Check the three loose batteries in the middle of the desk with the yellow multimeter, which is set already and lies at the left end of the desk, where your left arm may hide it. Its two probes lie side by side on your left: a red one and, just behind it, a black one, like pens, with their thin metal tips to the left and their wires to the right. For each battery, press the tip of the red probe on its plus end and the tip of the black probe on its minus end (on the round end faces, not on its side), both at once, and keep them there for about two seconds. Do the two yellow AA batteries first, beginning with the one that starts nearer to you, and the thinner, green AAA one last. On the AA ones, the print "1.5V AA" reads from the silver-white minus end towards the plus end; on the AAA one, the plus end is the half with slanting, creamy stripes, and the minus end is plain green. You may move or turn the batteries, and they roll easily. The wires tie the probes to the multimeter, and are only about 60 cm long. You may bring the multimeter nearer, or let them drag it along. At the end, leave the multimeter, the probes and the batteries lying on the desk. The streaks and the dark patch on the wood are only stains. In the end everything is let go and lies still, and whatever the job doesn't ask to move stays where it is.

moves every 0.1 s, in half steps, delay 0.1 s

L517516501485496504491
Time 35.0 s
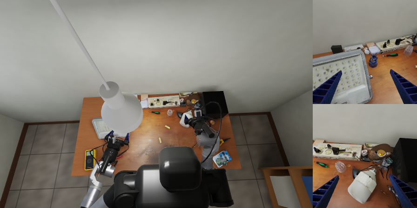C567 R561778352484557581598501519104e576775246 L431780321523528593597500476103e408734195

L533530504471492506491
L546522510469492506487
L546522510469492506491
L549524509467492505487
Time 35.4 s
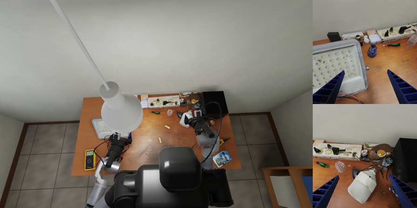C567 R561778352484557581598501519104e576775246 L438788321514551585599500484088e412745200

L549526509467492505491
L553526509467492505486
L556528508468492503490
L562528504471492502487
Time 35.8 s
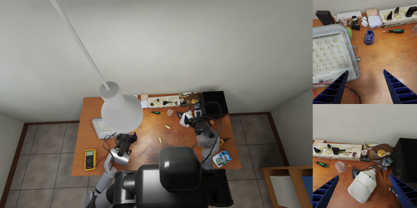C567 R561778352484557581598501519104e576775246 L446795321507570571600500490073e414757216

L564532500471490502491
L567534498471490500488
L568532496473490501492
L548524496482492501495
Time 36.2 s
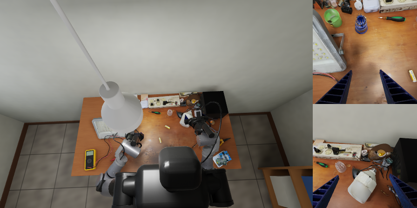C567 R561778352484557581598501519104e576775246 L460803320500585553600500500056e423767238

L551522495485494500492
L556530488480490500493e537508559
L560528490481492498500e534502560
L556526488482492501493
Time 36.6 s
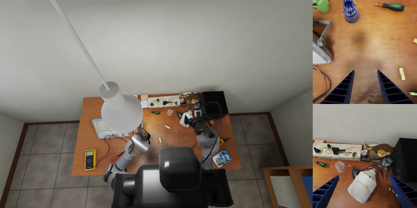C567 R561778352484557581598501519104e576775246 L469807319498590543600499506050e431769249

L562528484483490499493
L559528487484492501500
L535518492490496502500e498472556
L534518493490496502493
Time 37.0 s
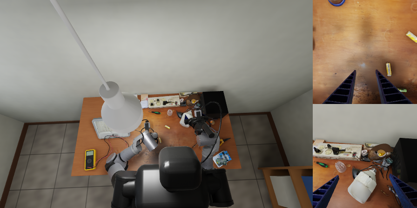C567 R561778352484557581598501519104e576775246 L482812316497595532599499513043e433765263

L550526487487492500493
L563528482486490498495e544492540
L539518491489494499500
L532514493492496499493
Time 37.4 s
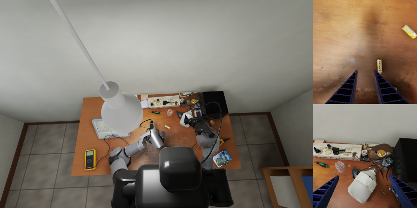C567 R561778352484557581598501519104e576775246 L491817313496597524598500518037e439763270

L532514493492494499493
L532514493492494499500e513482530
L525512494494496499500e503474537
L513508500497498501500
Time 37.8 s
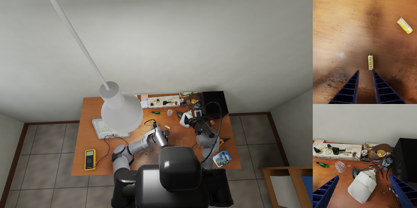C567 R561778352484557581598501519104e576775246 L498820311497598518597499522030e443762275

L512508497496498500500
L515506496
L514506498496498498500e497476527
L512506497e493470534
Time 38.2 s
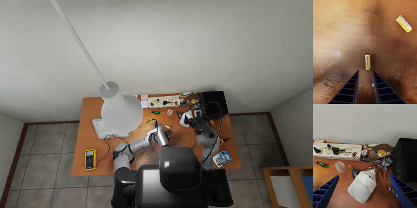C567 R561778352484557581598501519104e576775246 L502821310498599514597499524030e445760278

L505504504499498502500
L507504499
L505502498
Le497488512
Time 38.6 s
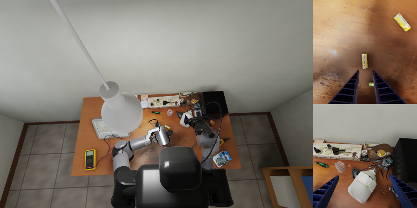C567 R561778352484557581598501519104e576775246 L502822310497599514597500525030e444757281

Le497486512
L497500503
hold
hold
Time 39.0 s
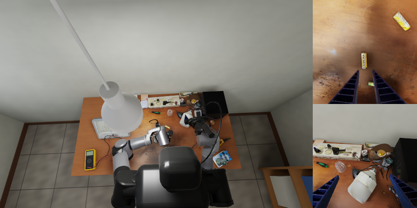C567 R561778352484557581598501519104e576775246 L503822310497599514597500525030e444756282

hold
hold
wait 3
L497520503488498497500
L494536504480498495500
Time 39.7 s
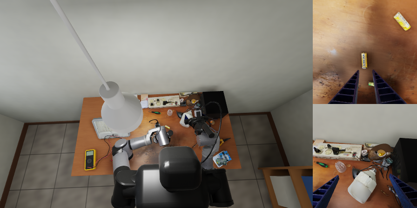C567 R561778352484557581598501519104e576775246 L503823310498599510597500524030e444755282

L493532506484496497500
L497526501490498498500e499488513
L500522500495500498500e496486514
L494520504496500500500
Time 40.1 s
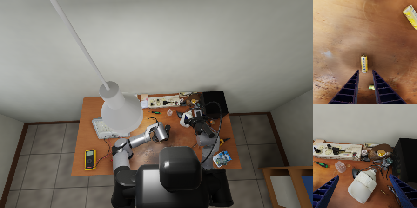C567 R561778352484557581598501519104e576775246 L502829311500600502597500526030e444754283

L497516501
L500514500
L503514499
L501514498
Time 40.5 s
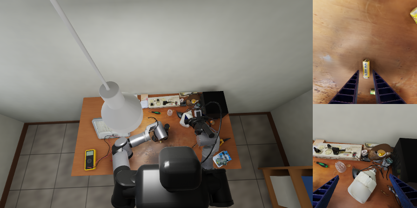C567 R561778352484557581598501519104e576775246 L501832311500600500597500526030e444754284

L501512498
L503510499e501494507
L503506499500500500470e501492507
L497502501500500500469
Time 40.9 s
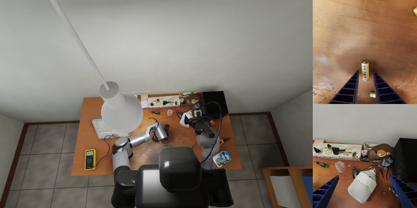C567 R561778352484557581598501519104e576775246 L502834311500600500597500526016e444754284

L498502499500500500483
L500502500500500500486
L500502500500500500486
L500502500500500500486
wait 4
L494480504500514500490
L490458507500528500490
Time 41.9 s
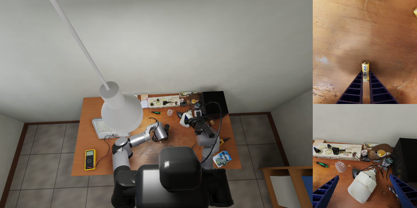C567 R561778352484557581598501519104e576775246 L501834311500600500597500524014e444753285

L471460524500536500490
L456476539500538500490
L447490544502530501490
L457496537502524501490
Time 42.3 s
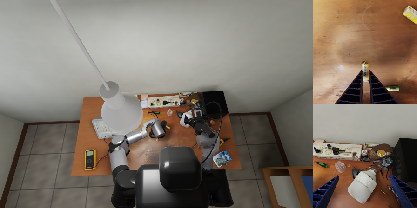C567 R561778352484557581598501519104e576775246 L493828317500600500600500496014e439748287

L465498528500520500490
L475498522500514500490
L486498511500538500490
L498498505500566500490
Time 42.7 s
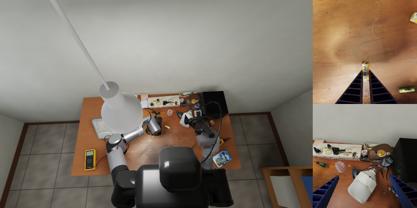C567 R561778352484557581598501519104e576775246 L488828321500600500597500475014e436744289

L501498503500582500490
L499498502500590500490
L500498500500594500490
L503496499500594500490
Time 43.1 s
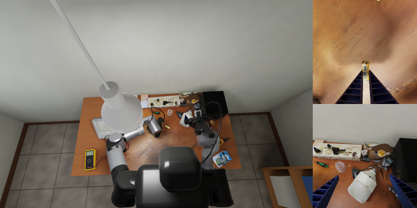C567 R561778352484557581598501519104e576775246 L487828321500600500568500427014e437742291

L503496499500584500490
L502498501501576498490
L502508501501550498490
L501516498500526500490
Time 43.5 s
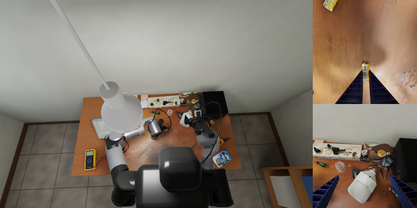C567 R561778352484557581598501519104e576775246 L488829321500600500513500401014e436739292

L500518500500514500490
L503514499500510500490e505514494
L503512499500508500490e505514494
L503512497500508500490
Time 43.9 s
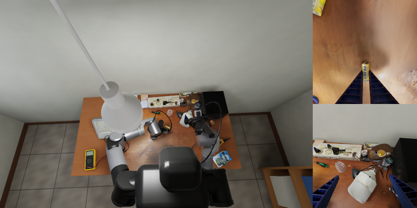C567 R561778352484557581598501519104e576775246 L487832321500600500504500400014e437740292

L502512501500508500490
L503508499
L503506499
L503506497
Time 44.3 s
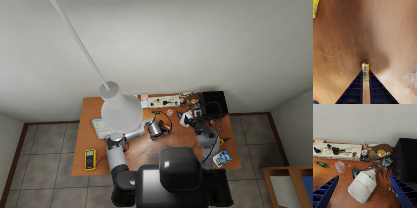C567 R561778352484557581598501519104e576775246 L487834322500600500501500400014e437741291

L503504497
hold
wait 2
L503500499500500500514
L501500498500500500514
